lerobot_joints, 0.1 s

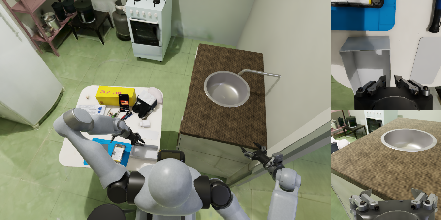R joints -131 51 110 121 52 -36 -54, 298 -467 238, 78 27 -57, 33 -94 0, 90. L joints 108 52 -31 -112 116 15 -28, 342 183 50, -4 -50 -87, 100 -7 0, 20. Camera -124 12 1311, 51 2 -86, 4 -100 0
{"right_j1.pos": -130.7, "right_j2.pos": 50.8, "right_j3.pos": 109.8, "right_j4.pos": 120.8, "right_j5.pos": 51.9, "right_j6.pos": -35.9, "right_j7.pos": -53.8, "right_grip.pos": 100, "left_j1.pos": 108.5, "left_j2.pos": 51.9, "left_j3.pos": -31.3, "left_j4.pos": -111.7, "left_j5.pos": 115.6, "left_j6.pos": 15.1, "left_j7.pos": -27.6, "left_grip.pos": 22}

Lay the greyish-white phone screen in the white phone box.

{"right_j1.pos": -130.7, "right_j2.pos": 50.8, "right_j3.pos": 109.8, "right_j4.pos": 120.8, "right_j5.pos": 51.9, "right_j6.pos": -35.9, "right_j7.pos": -53.8, "right_grip.pos": 100, "left_j1.pos": 105.7, "left_j2.pos": 52.5, "left_j3.pos": -30.9, "left_j4.pos": -112.8, "left_j5.pos": 114.5, "left_j6.pos": 13.7, "left_j7.pos": -29.1, "left_grip.pos": 22}
